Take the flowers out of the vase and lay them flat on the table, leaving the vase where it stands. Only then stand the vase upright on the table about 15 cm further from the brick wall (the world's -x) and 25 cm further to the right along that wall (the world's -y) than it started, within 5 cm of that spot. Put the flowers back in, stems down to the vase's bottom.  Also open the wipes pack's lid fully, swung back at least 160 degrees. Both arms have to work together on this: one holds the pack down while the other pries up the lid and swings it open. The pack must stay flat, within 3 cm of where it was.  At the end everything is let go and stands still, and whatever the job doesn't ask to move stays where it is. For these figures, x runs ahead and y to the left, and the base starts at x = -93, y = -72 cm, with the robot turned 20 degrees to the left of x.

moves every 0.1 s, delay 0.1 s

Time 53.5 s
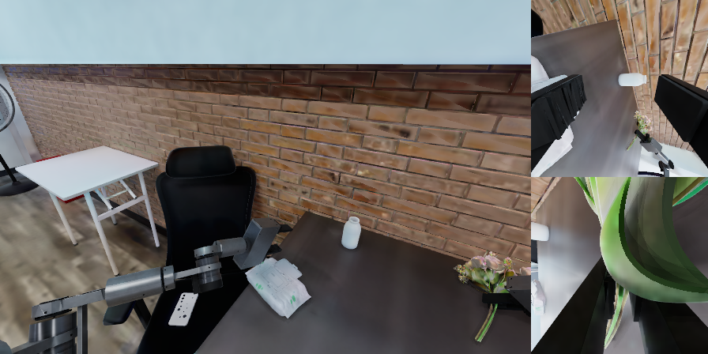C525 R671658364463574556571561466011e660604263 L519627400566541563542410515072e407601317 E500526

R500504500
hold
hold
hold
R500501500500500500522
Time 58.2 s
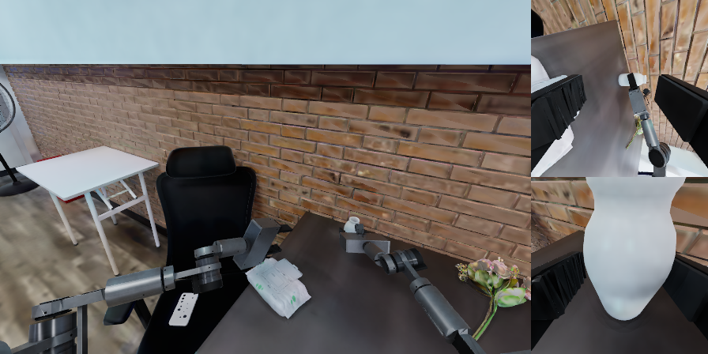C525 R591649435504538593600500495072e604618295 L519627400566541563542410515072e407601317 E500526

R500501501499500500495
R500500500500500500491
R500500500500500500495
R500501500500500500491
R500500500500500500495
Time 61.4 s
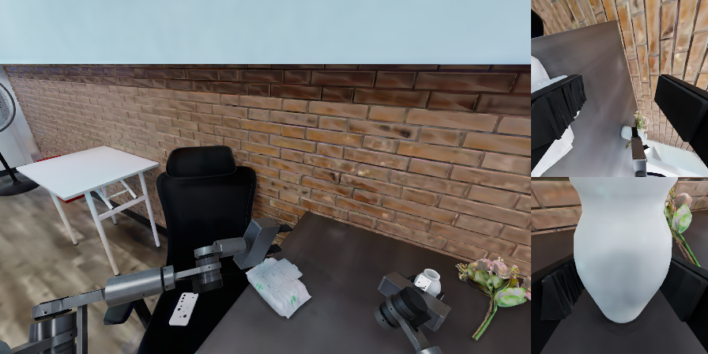C525 R626649369575538554559500419064e592627261 L519627400566541563542410515072e407601317 E500526

hold
hold
hold
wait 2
R499500499500500500514
R499500499500500500509
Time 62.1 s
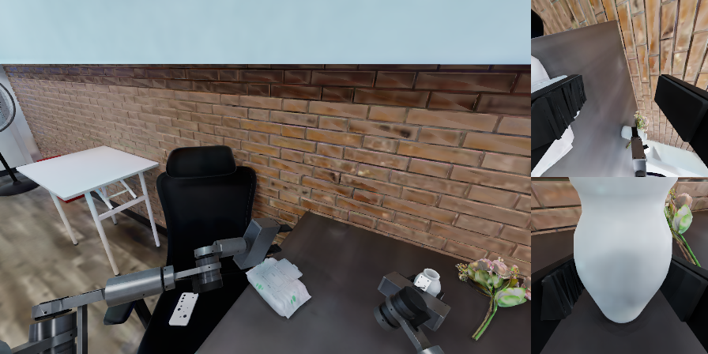C525 R626649369575537555559500419070e595627262 L519627400566541563542410515072e407601317 E500526

Re515501506
Re519502508
R496496498
R491496493
R486491489498499502500
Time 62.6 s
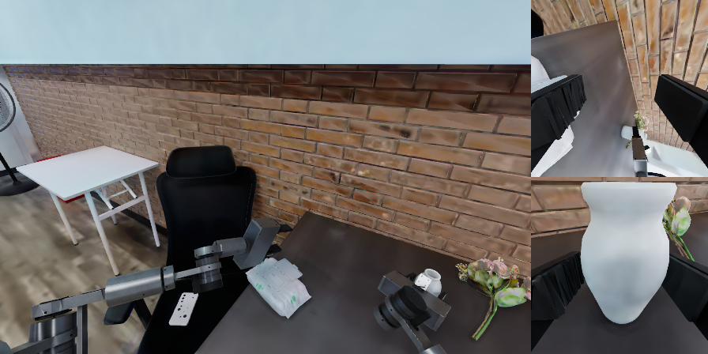C525 R625647368575537555559500419072e597627264 L519627400566541563542410515072e407601317 E500526

R482486487497499503500e511501507
R487474491493499509500e515499521
R493462497488497515500
R506463500488495519500
R516468502488494520500e520489547
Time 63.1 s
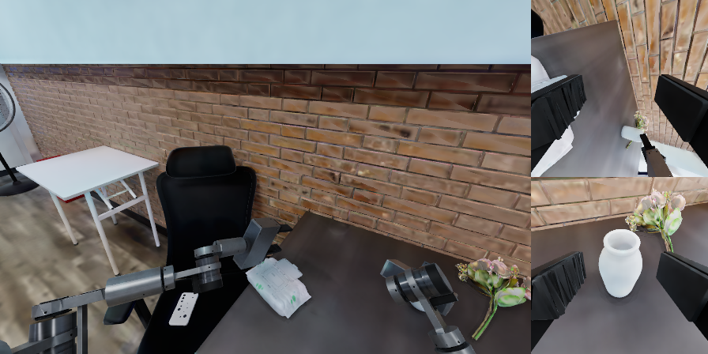C526 R621632364562560550563499422072e599625273 L519627400566541563542410515072e407601317 E500526

R528478503490493521500e534487545
R539484504492491521500
R546496500493490520500
R551503500495490520500
R550509497496489518500
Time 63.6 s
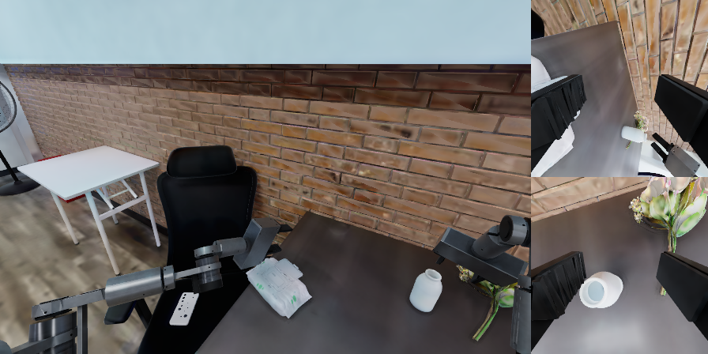C526 R644627365525585546571516432072e615619287 L519627400566541563542410515072e407601317 E500526

R548513495497489517500e551488497
R546516492499487517500e550487492
R545519488499486517500
R539520484500485517500
R535519482501484516500
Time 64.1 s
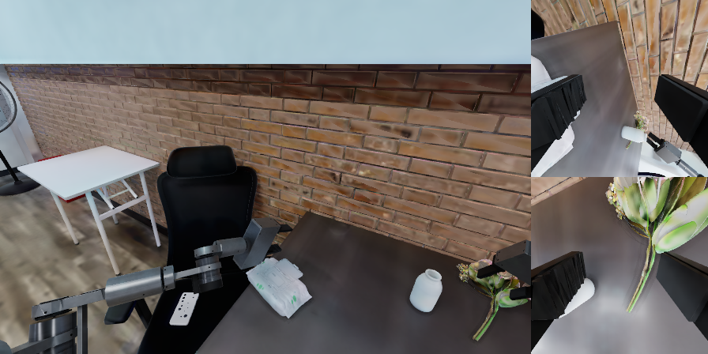C526 R671640360486587546576539449072e637613285 L519627400566541563542410515072e407601317 E500526

R521511486501488511500
R509501491501492507500
R501496497500494503500
R496494500499497500500
R494493501
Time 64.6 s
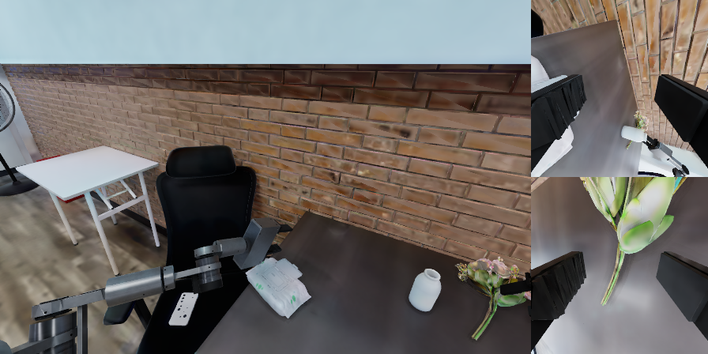C526 R679645355471584546576549457072e647608283 L519627400566541563542410515072e407601317 E500526

R494492501500497501500
R494492501500497501500
R495492502500497500500
R497495501
R498497500
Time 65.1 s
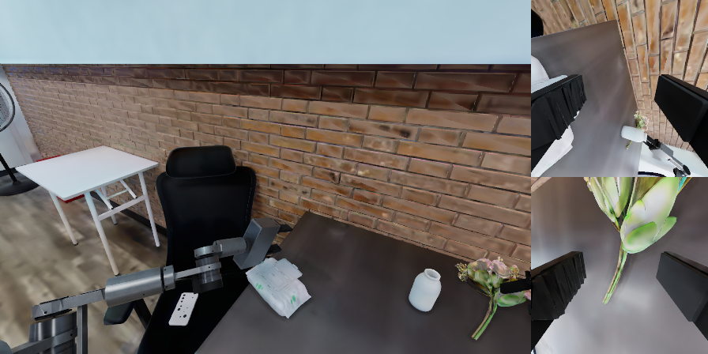C526 R678644355471584545577549458072e648608283 L519627400566541563542410515072e407601317 E500526

hold
hold
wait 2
R497511504500502500495
R495523508500504500495
R492526510499504500491
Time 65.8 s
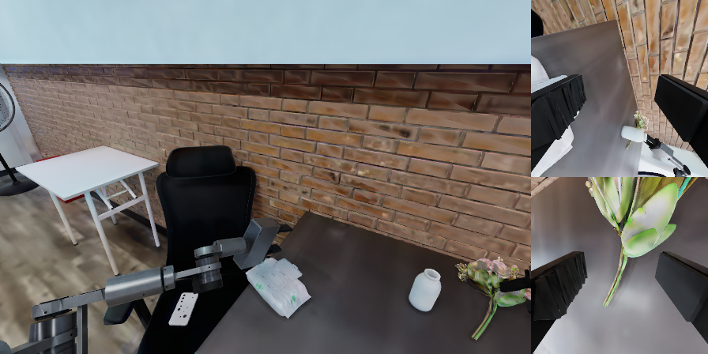C526 R678647357472584546576549457069e646609283 L519627400566541563542410515072e407601317 E500526

R493525510499504500495
R493520508500502501491
R494516507500500501495
R495514507500500500491
R495513507500500500495
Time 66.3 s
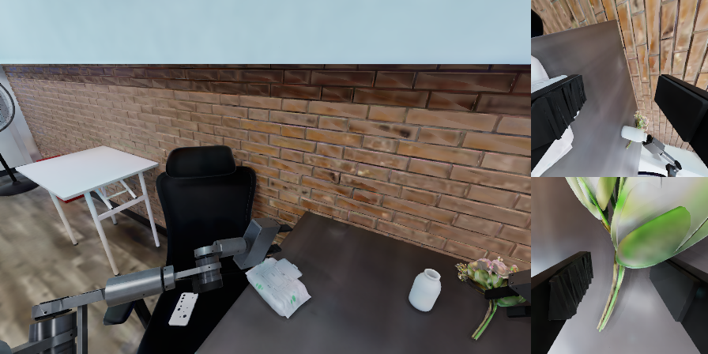C525 R675658361474584547574549453053e642612283 L519627400566541563542410515072e407601317 E500526

R496509505500500500491
R498505503500500500495
R499503501500500500491
R499501500500500500495
R500500500500500500491
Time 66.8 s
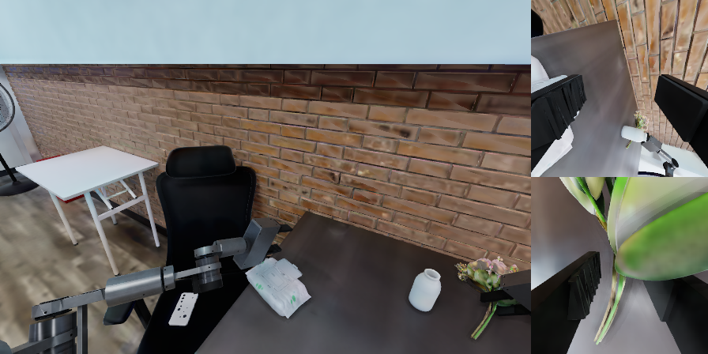C525 R674661363474584547574549453041e640612283 L519627400566541563542410515072e407601317 E500526

R500500500500500500495
R500500500500500500491
R500501500500500500495
R500501500499500500491
R500500499499500500495
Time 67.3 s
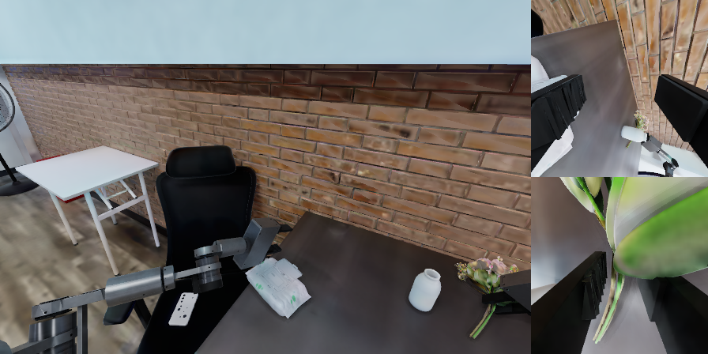C525 R674661363474585547574549453025e640612283 L519627400566541563542410515072e407601317 E500526

R500500500500500500491
R500501500500500500495
R500500500500500500491
R500500500500500500495
R500501500500500500494
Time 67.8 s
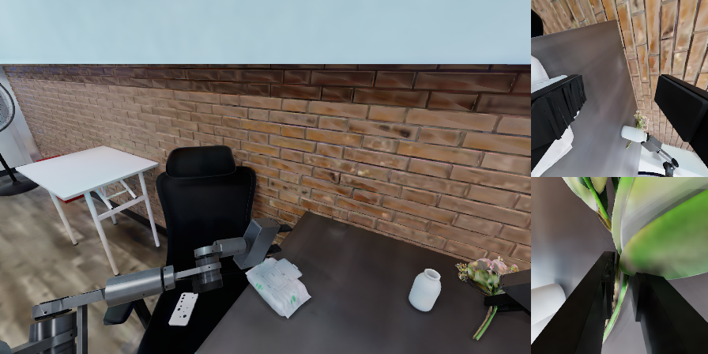C525 R674661363474584547574549453013e640612284 L519627400566541563542410515072e407601317 E500526

R500501500500500500495
R500500499500500500495
R500500500500500500495
R500501500500500500495
R500501500500500500505
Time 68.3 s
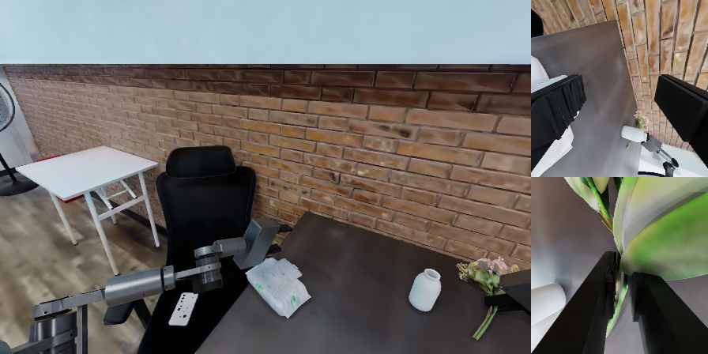C525 R674661363474584547574549454011e640612284 L519627400566541563542410515072e407601317 E500526

hold
hold
hold
R500489500500500499500
R500478500500500498500
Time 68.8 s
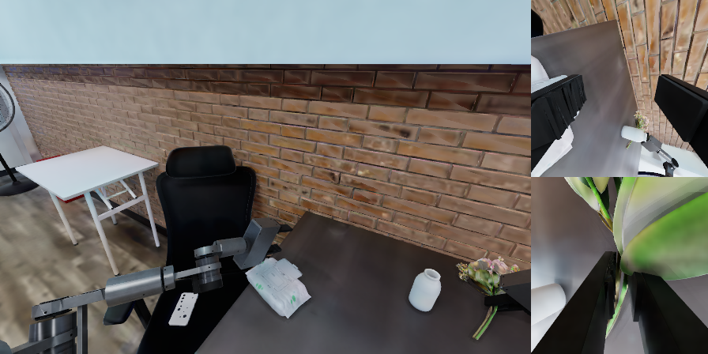C525 R673660362474585546574548453011e639613284 L519627400566541563542410515072e407601317 E500526

R498466504500504491500
R496458507501507484500
R490453509502507479500
R482451509501507477500
R476451509502506477500
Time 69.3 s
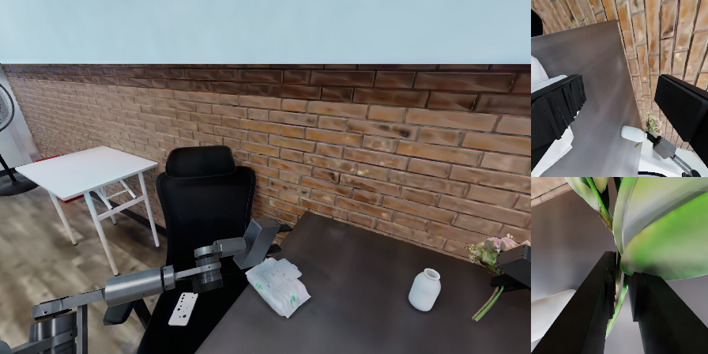C526 R670636366507587548579525444011e633615286 L519627400566541563542410515072e407601317 E500526

R472451509503506478500
R468453508503505478500
R466453508504504478500
R463455507505503478500
R461457507506502477500
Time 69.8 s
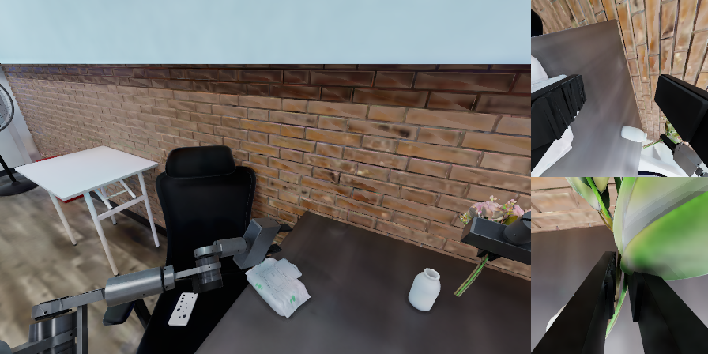C526 R652611369546573550577495436011e625615293 L519627400566541563542410515072e407601317 E500526

R461462507507502477500e492494518
R460465506508502477500e492495516
R464471504510501477500
R466478503511500478500
R471487500512501479500
